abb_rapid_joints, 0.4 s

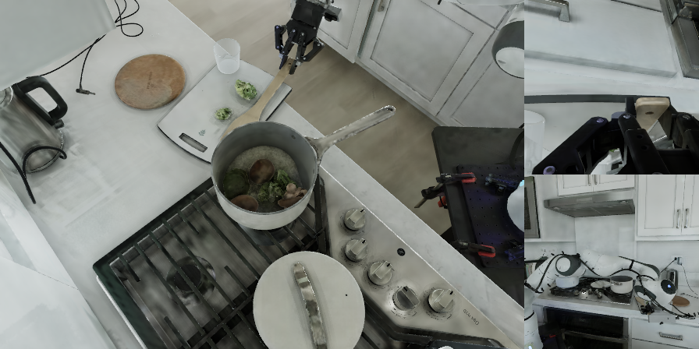R joints -22 45 -27 -73 59 96 -118, 653 -324 32, 33 56 -76, -85 53 2, 24. Camera 716 376 774, 0 -46 -89, -100 -1 0
MoveAbsJ [-21.6,45.2,-26.7,-72.7,58.8,96.3,-118.2], vmax, fine, tool0;
g_MoveTo 24.3;

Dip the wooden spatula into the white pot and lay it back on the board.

MoveAbsJ [-23.5,47.4,-25.2,-71.5,61.5,96.3,-120.6], vmax, fine, tool0;
g_MoveTo 0.0;
